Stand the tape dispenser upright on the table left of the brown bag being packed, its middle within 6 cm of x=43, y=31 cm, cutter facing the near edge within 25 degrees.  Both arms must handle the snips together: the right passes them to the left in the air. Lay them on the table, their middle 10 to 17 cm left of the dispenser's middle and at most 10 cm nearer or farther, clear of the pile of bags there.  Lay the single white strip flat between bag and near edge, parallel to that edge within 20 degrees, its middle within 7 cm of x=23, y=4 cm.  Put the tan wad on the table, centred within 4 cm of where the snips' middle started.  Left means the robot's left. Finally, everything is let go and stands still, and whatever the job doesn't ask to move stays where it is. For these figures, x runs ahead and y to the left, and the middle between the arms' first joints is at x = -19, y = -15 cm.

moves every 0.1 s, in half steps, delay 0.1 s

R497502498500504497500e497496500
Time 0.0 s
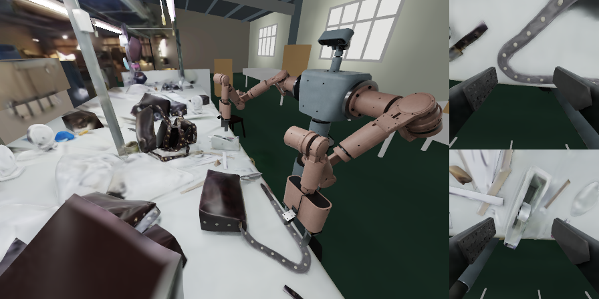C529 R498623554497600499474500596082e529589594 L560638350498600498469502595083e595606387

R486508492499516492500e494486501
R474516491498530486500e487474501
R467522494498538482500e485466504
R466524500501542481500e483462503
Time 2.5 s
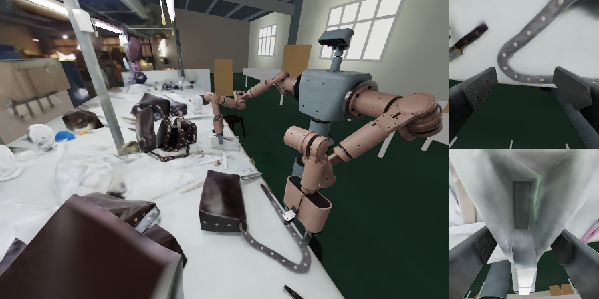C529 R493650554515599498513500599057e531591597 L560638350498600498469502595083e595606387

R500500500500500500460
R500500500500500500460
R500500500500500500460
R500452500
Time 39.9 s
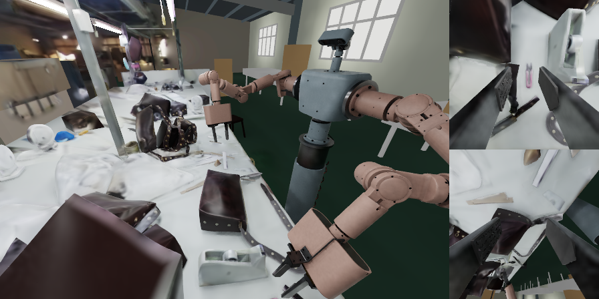C529 R492614477510596474590502544064e527566542 L535627307446583488479500598038e649562306

R471714641507534497500e522638638
R497642601505520496500e525586596
R504562547502508497500e513536544
R502514511
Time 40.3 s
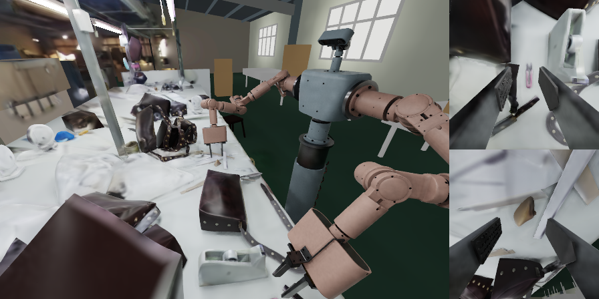C529 R486649500507597476597499524064e529590566 L535627307446583488479500598038e649562306

hold
hold
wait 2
R498520496500504500500e507510497
R496562488500514500500e519528494
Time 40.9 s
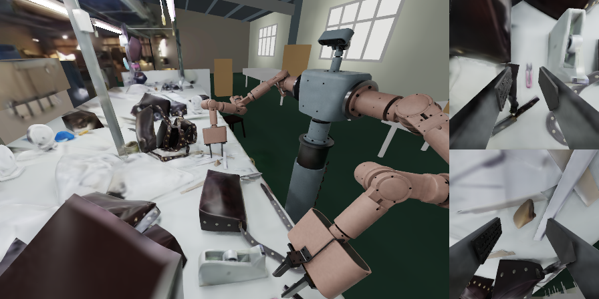C529 R486651501506597475597500523064e530591567 L535627307446583488479500598038e649562306

R501572488500514500500e522532493
R505542496500506500500e512518496
R503510500
hold
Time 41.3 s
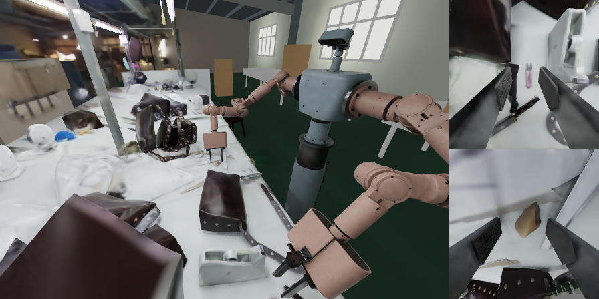C529 R485659499504596474599501517064e532595566 L535627307446583488479500598038e649562306

hold
R501504498
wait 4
R502502501501500498460
R500502500501500498460
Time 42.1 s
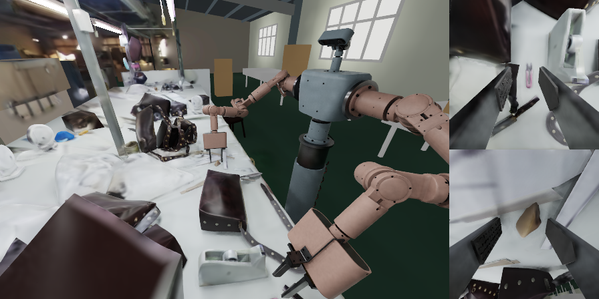C529 R485659498504596474599501516053e532595566 L535627307446583488479500598038e649562306

R502506501502500501460
R500502503502500501471
R500502503500500500490
hold
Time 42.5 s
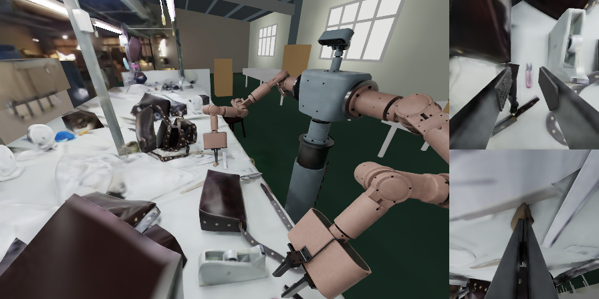C529 R485658498503596474599501516000e532595566 L535627307446583488479500598038e649562306

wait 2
R502456501
R502408501
R497384500
R496378499
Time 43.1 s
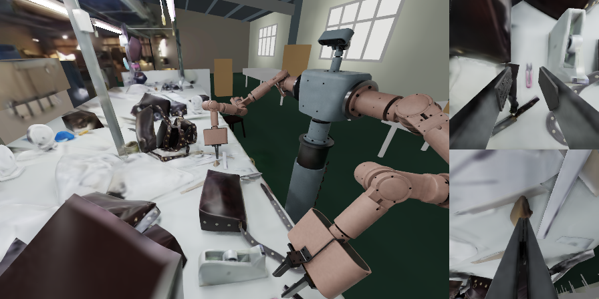C529 R487649498505597475599499516000e530591565 L535627307446583488479500598038e649562306

R497428498
R497476498
hold
hold
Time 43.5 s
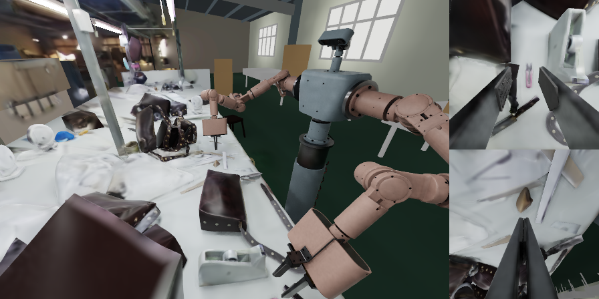C529 R486635498504597474599501516000e527585564 L535627307446583488479500598038e649562306

hold
R500512500507504500540
R500522500512508501540
R500522497512506501537
R500518497510506503517
R500516497510506503505
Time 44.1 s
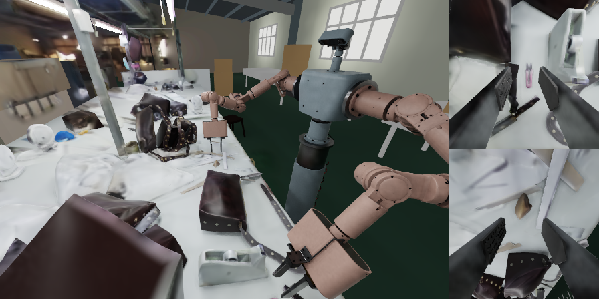C529 R486639499503598481599499512051e527585562 L535627307446583488479500598038e649562306

R501518498510506500500
R500516497507506500500
R500514497507504500500
R500512500507504500500
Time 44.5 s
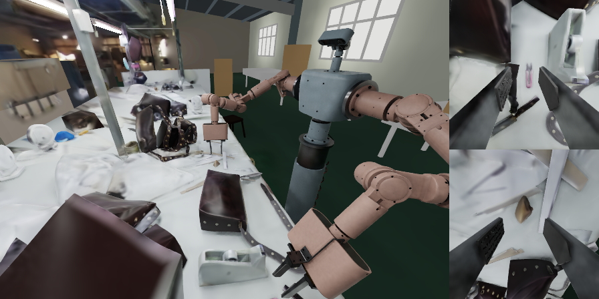C529 R486643499501599488600499507057e528584558 L535627307446583488479500598038e649562306

R501510498506504502500
R500508497
R500508497504502501500
R500508500506504499500
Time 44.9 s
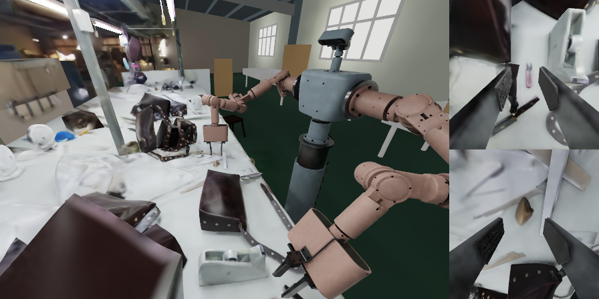C529 R486645499500600492600500504057e528584556 L535627307446583488479500598038e649562306

R500506500
R500506500504502501500
R498506499
R500504497503502500500
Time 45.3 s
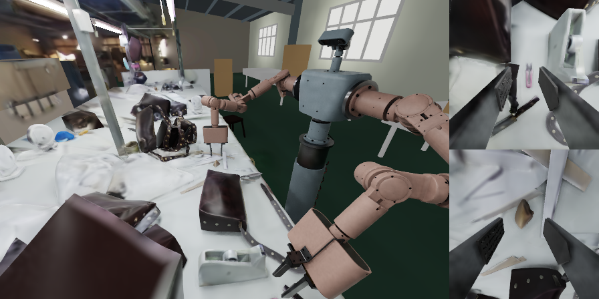C529 R486647499500600495600500502057e528583554 L535627307446583488479500598038e649562306

R500504500
R500504500502502501500
R500504500503502502500
R501506498
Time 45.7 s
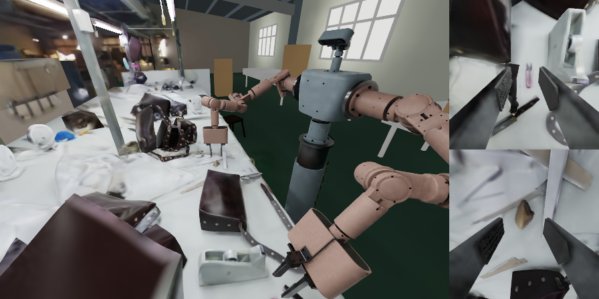C529 R485647499500600497600500500057e529583553 L535627307446583488479500598038e649562306

R500506497503502500500
R498506499
R500504500503502500500
R500504500
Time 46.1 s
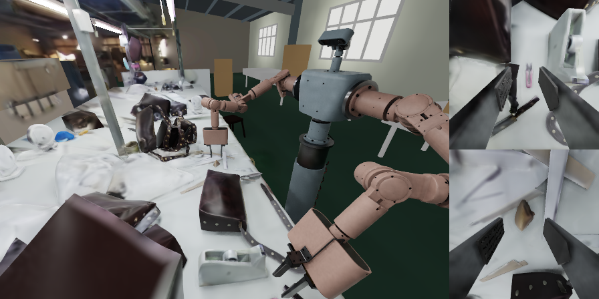C529 R485649498500600498600500499057e529582552 L535627307446583488479500598038e649562306

R500504500504502501500
R500504500
hold
hold
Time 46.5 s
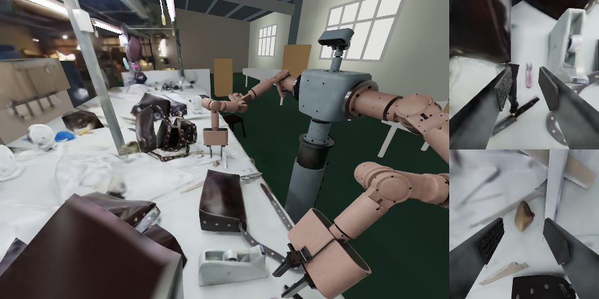C529 R486649498500600501600500498057e529582550 L535627307446583488479500598038e649562306

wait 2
R500520497e505510496
R500558493e516524492
R504566491e517528490
R505538496e511516495
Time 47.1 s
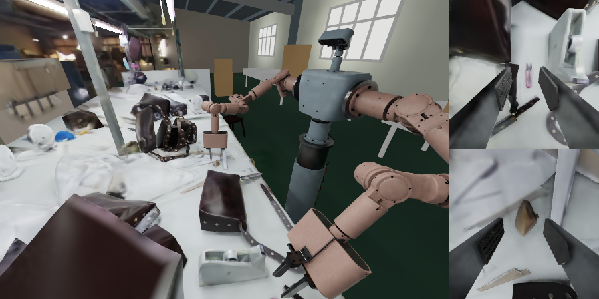C529 R485656498499600501600501498057e530584549 L535627307446583488479500598038e649562306

R503510500
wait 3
R500502500
hold
R500502500
R500504500
R500504500
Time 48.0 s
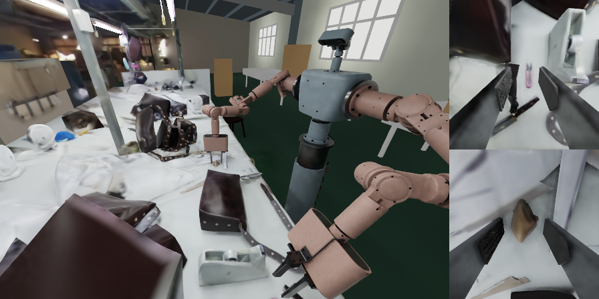C529 R486659497500600501600500498057e532585548 L535627307446583488479500598038e649562306

R500504500
R500504500
R500504500
R501504498
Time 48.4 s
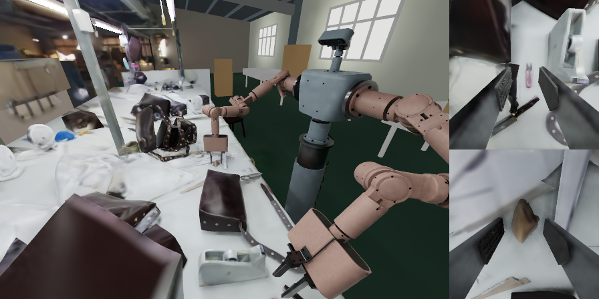C529 R485660497499600501600501498057e532586548 L535627307446583488479500598038e649562306

R500504500
R500504500
R500504500
R500504500
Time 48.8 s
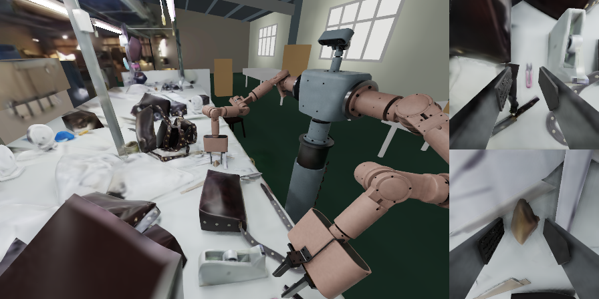C529 R485660497499600501600501498057e532586548 L535627307446583488479500598038e649562306

R500504500
R502506501
R500506500
R500504500
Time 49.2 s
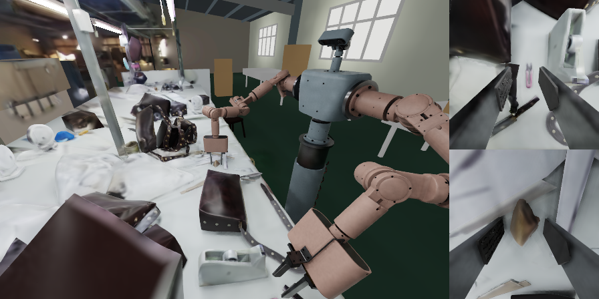C529 R485661497499600501600501498057e532586548 L535627307446583488479500598038e649562306

R500504500
hold
R501504498
R500504500
